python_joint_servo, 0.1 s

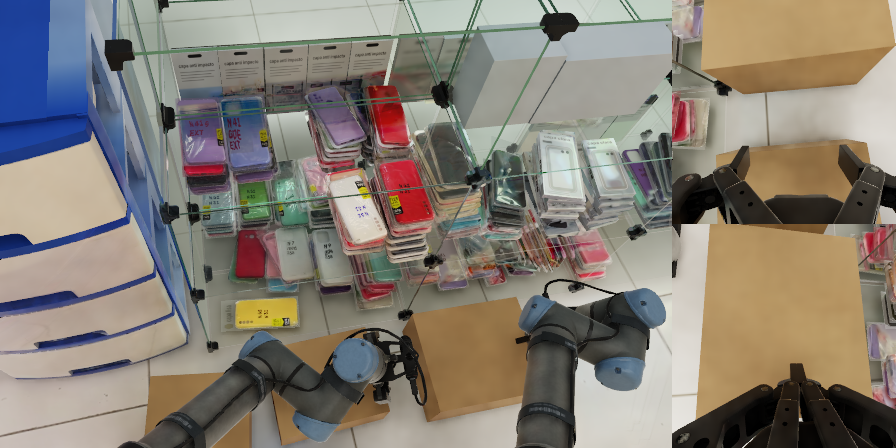R joints -128 -85 -118 -74 113 -132, 291 -597 183, 16 37 -91, 99 -1 17, 1. L joints -139 -108 -107 -34 82 42, 295 -267 141, 14 -37 -92, -99 3 -16, 88. Camera 16 5 1319, 49 -18 -86, -20 -98 9
right.servo_j([-2.239, -1.481, -2.064, -1.289, 1.976, -2.298])
right.gripper.move(0.001)
left.servo_j([-2.425, -1.887, -1.859, -0.585, 1.435, 0.733])
left.gripper.move(0.088)

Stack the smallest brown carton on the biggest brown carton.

right.servo_j([-2.099, -1.315, -2.193, -1.259, 1.991, -2.130])
right.gripper.move(0.000)
left.servo_j([-2.336, -1.761, -2.010, -0.578, 1.394, 0.824])
